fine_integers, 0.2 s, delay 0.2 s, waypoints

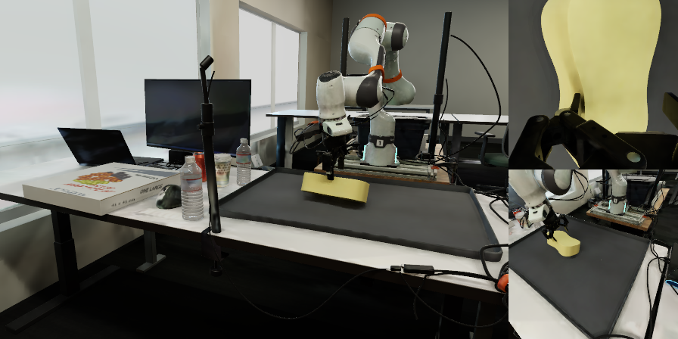R 589 -87 101, -23 5 -97, -95 18 24, 88. Camera 1816 165 409, -88 -41 -23, -42 91 0
58920,-8733,10142,19000,-22940,-2796,8800

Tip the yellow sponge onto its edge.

50636,-7394,11848,19843,-24115,-308,8800
